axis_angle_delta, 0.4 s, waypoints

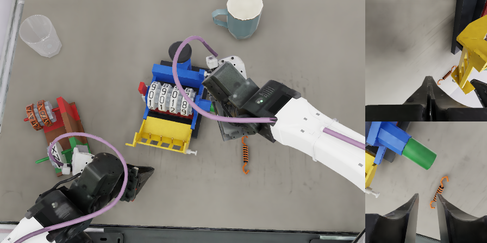R 260 -36 93, 32 18 -93, 34 -94 -7, 27. L 170 153 59, 56 -28 -78, 74 -27 62, 0. Camera 14 6 891, 31 8 -95, 3 -100 -7

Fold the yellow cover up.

right position: -2.3 -2.2 -0.7; rotation: -0.60 0.57 -0.56 26.0; gripper: 2.8
left position: 5.0 -1.2 2.0; rotation: -0.49 -0.76 0.43 2.5
